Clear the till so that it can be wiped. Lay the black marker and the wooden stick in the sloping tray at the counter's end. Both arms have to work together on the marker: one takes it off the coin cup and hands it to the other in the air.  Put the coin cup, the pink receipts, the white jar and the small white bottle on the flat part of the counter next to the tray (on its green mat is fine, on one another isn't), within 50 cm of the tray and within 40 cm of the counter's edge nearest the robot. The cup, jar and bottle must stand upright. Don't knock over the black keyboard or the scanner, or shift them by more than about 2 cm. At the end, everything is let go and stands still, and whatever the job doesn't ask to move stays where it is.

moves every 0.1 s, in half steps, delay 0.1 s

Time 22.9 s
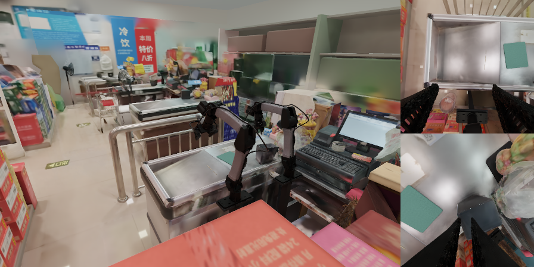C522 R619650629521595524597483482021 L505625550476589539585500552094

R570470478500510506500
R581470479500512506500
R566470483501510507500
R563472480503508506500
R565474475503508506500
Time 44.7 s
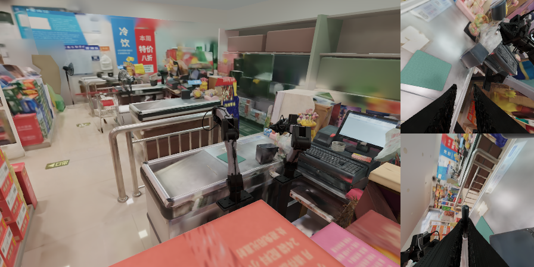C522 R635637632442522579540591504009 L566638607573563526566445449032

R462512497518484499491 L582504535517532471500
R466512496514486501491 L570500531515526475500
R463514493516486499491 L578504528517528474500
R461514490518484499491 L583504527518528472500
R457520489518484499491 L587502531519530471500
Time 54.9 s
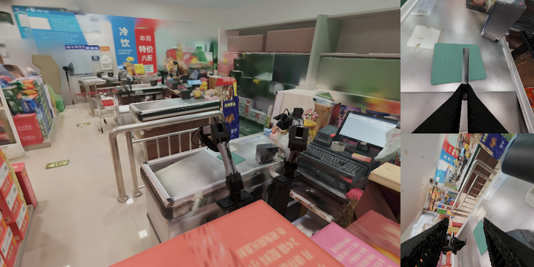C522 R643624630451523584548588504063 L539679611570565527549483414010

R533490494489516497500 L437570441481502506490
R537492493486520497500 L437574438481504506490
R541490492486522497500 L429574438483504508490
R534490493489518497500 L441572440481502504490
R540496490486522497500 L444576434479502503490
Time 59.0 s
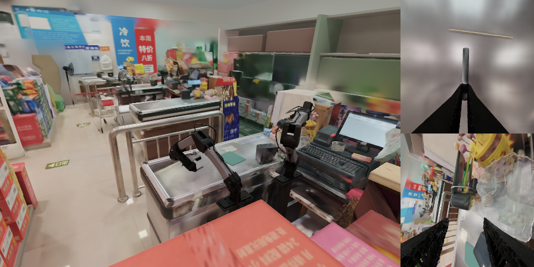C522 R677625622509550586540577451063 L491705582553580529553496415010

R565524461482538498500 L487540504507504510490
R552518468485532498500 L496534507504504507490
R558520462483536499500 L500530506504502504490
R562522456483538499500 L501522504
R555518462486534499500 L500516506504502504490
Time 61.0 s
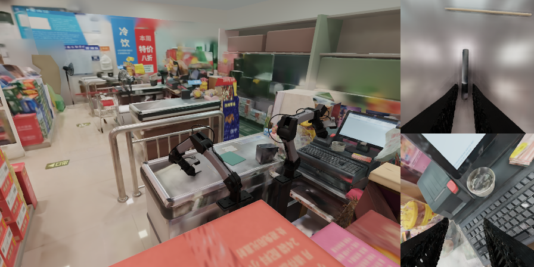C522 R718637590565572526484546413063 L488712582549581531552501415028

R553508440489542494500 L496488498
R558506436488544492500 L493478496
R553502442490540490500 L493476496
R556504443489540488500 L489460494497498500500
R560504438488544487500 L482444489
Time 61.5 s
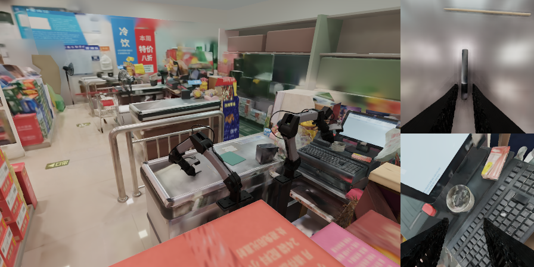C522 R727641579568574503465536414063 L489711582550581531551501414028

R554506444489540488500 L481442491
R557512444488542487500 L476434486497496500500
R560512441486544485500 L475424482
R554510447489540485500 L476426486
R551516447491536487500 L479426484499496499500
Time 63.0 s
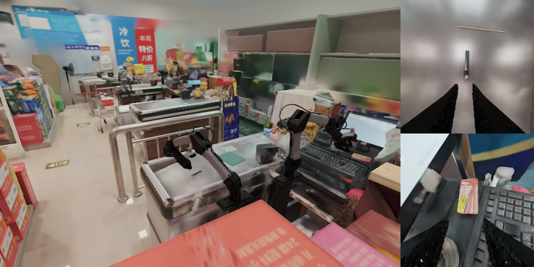C522 R746650560566566464435526428063 L482696579551581530553498415028

R506514486497510497500 L491454487
R503516486499508499500 L492456491
R502512487497508497500 L495460491
R500512489497508497500 L496462493
R500512492499508499500 L495462494
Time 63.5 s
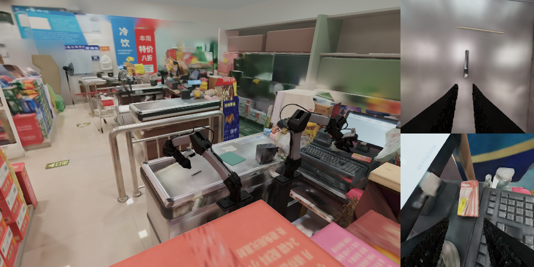C522 R747650559566565463435527429063 L481694578551581530554497416028

R499514490499508499500 L495462494
R499514493499506499500 L495466494
R497512494 L496476496
R499508496 L499492496
hold
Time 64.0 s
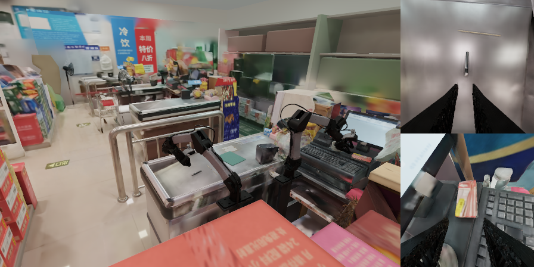C522 R747651558566565461433527431063 L480689577549581531555499416028

L500506500
L500508500
L500506500
L500506500
L501506501
L500506500
L500506500
L500506500
L500506500
L501506501
L500506500
L500506500
L500506500
L500506500
L500506500
L500506500
R496498481 L500506500
R493494460501502501500 L500506500
R507500458 L500506500
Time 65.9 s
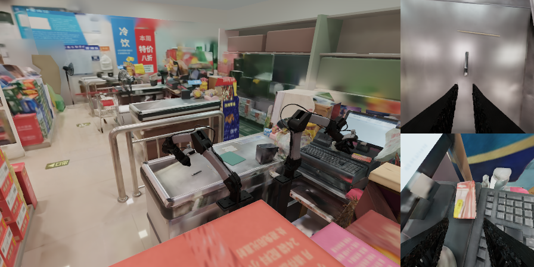C522 R747652556565565459431526432063 L480688577549582531555499416028

R524502473 L500506500
R535512508504492496500 L501506501
R540528531503490497500 L500506500
R538536533501490499500 L500506500
R535530522503492497500 L500504500
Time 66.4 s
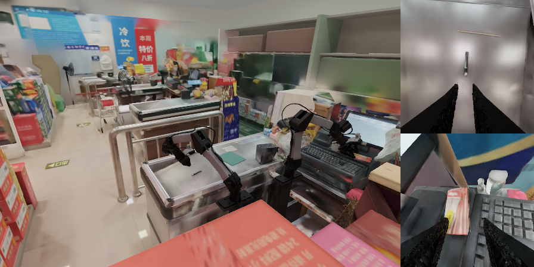C522 R751656550562565457429525435063 L480688577549582531555499416028

R531518515503492494500 L500504500
R528518509503492497500 L500504500
R519516509503492500500
R512514513503490503500
R505514512501492504500
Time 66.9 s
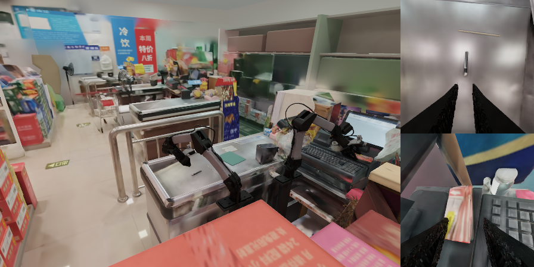C522 R755659551565563458430528434063 L480689577549581531555498416028

R502514511501492504500
R502512511501492504500
R502512511503492506500
R502512511503492506500
R501510510503494506500
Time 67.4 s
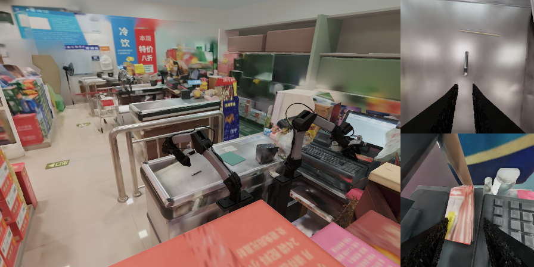C522 R756659551565563458431528434063 L480689577549581531555498416028

R500508508501496504500
R498508507
R498508504501498504467
R499508501501498504467
R493508498498500507483
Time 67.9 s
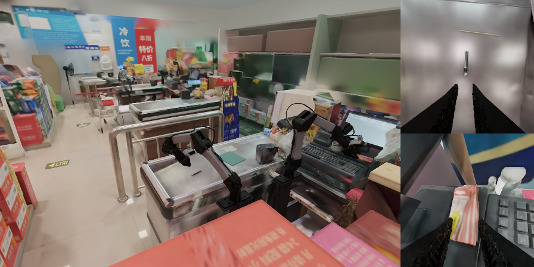C522 R757659552567563461433531433048 L480689577549581531555498416028

R489516497497500508500
R489516500497500508500
R489514497497500508500
R486510497497500508500
R485504498498500507500
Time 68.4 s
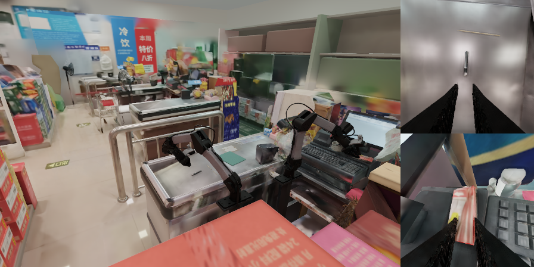C522 R758658552568562460433531433032 L480689577549581531555498416028

R477494502498500507500
R472484505498500507500
R457472513498498510500
R444460519498496510500
R431450526500494508500
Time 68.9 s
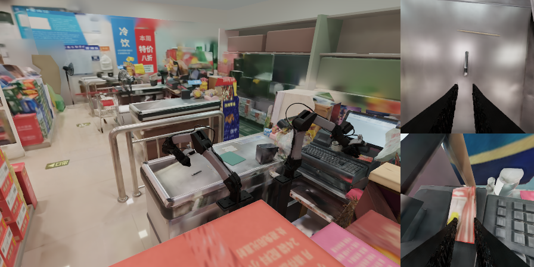C522 R756658553566564461432528432031 L480689577549581531555498416028

R425442526501494507500
R431436520
R443434515503500494500
R456432511505502490500
R472432505505504485500
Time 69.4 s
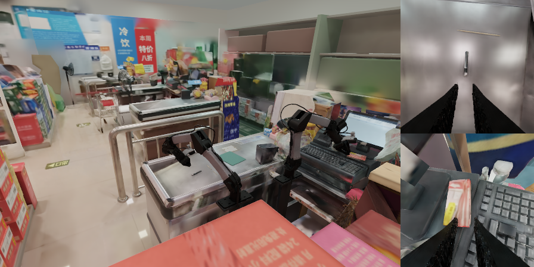C522 R744656558560571464435518427031 L480689577549581531555498416028

R480430505505504482500
R486430505505504479500
R488428508506504478500
R490428507508506476500
R491428505508506476500
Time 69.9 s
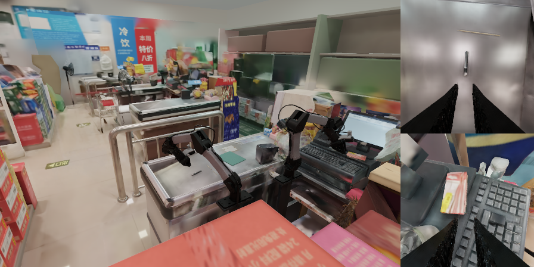C522 R738655559557574465436514424031 L480689577549581531555498416028

R491428505508506476500
R496430504508506476500
R500432503507508475500
R503434500508508473500
R506436500508508473500
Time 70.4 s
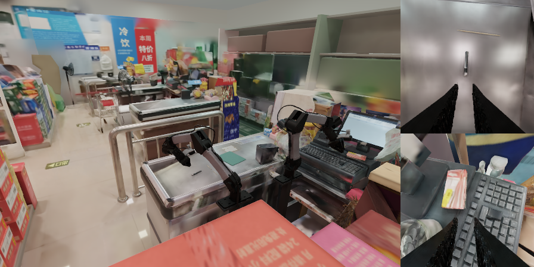C522 R736654560557575466437513424031 L480689577549581531555498416028

R509436497508508473500
R509436497507508475500
R509442497505508476500
R506462497502506482500
R504484493499504490500
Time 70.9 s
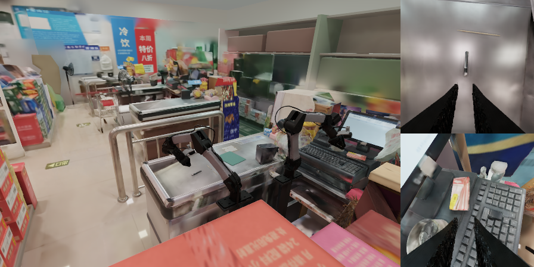C522 R736647561562571468437522426031 L480689577549581531555498416028

R506496495497504494500
R507500496
R507502499
R506504500
R503506500
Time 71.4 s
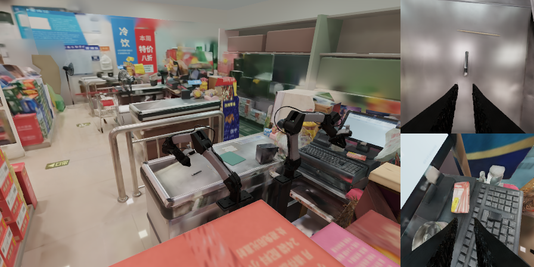C522 R736645560564569466436524427031 L480689577549581531555498416028

R501508501
R499508501
R497510500
R497510500
R497508500
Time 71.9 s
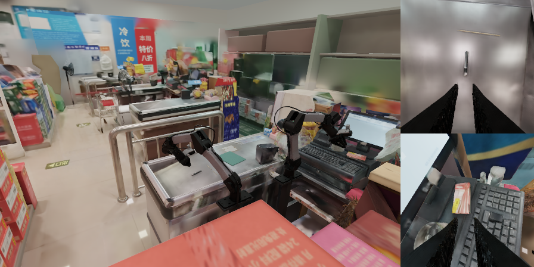C522 R737645560565568466436524427031 L480689577549581531555498416028

R499504501
hold
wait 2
R520514481501502501534
R541524462503504500534
R542526463503502500518
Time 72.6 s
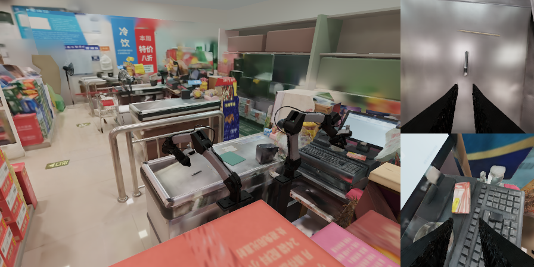C522 R737646559564568466436524427055 L480689577549581531555498416028

R551530469506500500500
R556530484509496497500
R565538500510494496500
R566544509510496496500
R559540516509494495500
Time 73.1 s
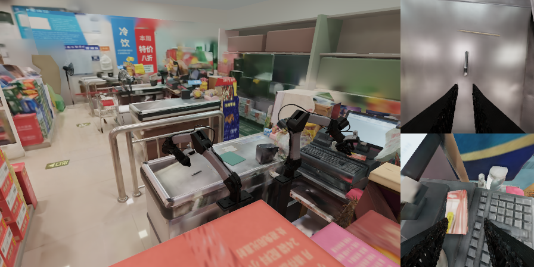C522 R746653553562569464432524431064 L480689577549581531555498416028

R552532512509494495500
R542524502507496493500
R538522494506496495500
R527516494506496497500
R520510498504494499500
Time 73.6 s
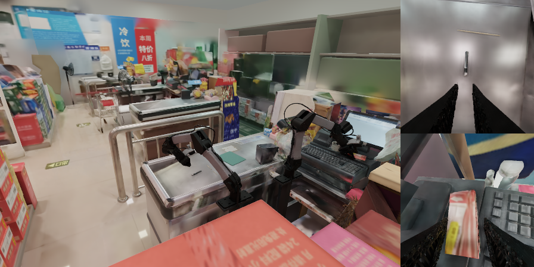C522 R753659554563569465433527431064 L480689577549581531555498416028

R513504502504494499500
R510504502503494500500
R508504500
R507504499
R506504500
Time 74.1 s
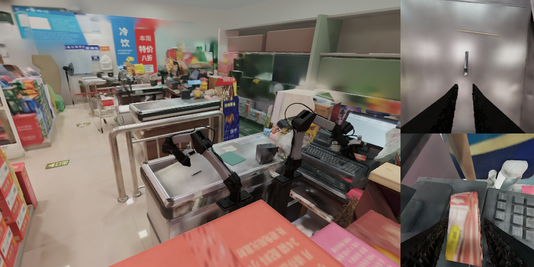C522 R755660554564569466433528431064 L480689577549581531555498416028

R504504502
R503502503
hold
R501500499501500499466
R501500499500502500466
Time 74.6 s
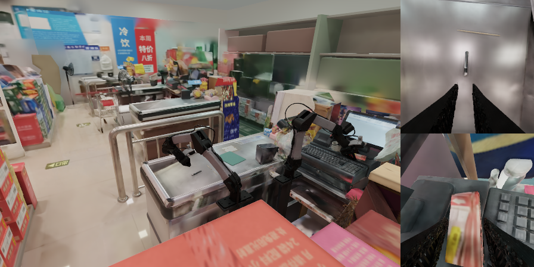C522 R755660554564570468435528430057 L480689577549581531555498416028

R500500497500502500482
R500500500500502500486
R500500500500502500486
R500500500500502500486
R496492501
R494486503
R484474504
R474464505499500501490
R457454507498498504490
R443444509497496506490
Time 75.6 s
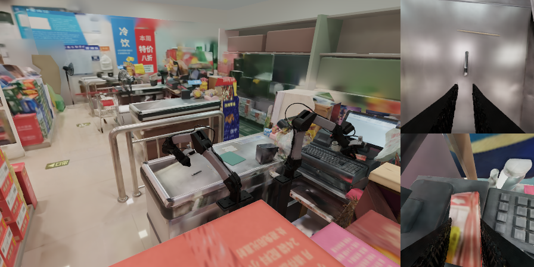C522 R755661554564570468435528430045 L480689577549581531555498416028

R450446508
R467450506
R482460501
R487464501
R489464502
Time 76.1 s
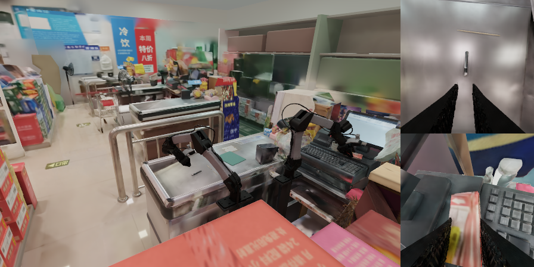C522 R749658555561573469435524428045 L480689577549581531555498416028

R491462503499500493490
R493464501499502493490
R496472498497502494490
R497488497
R497502497
